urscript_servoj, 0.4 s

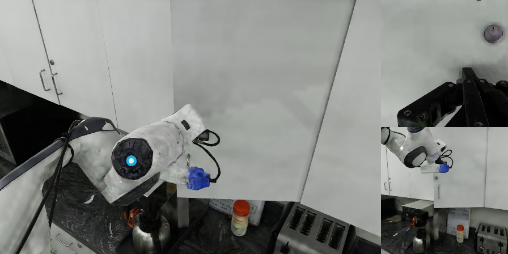R joints 60 -53 -67 -132 -10 165 -43, 611 -116 739, 82 41 -39, -45 89 -1, 0. Camera 128 -599 1176, 59 60 -54, 71 -70 0
servoj([1.0549, -0.9230, -1.1737, -2.3077, -0.1741, 2.8740, -0.7527])
rq_move(255)

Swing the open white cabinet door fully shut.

servoj([1.4421, -0.7819, -1.3760, -2.1575, -0.1131, 3.1008, -0.7180])
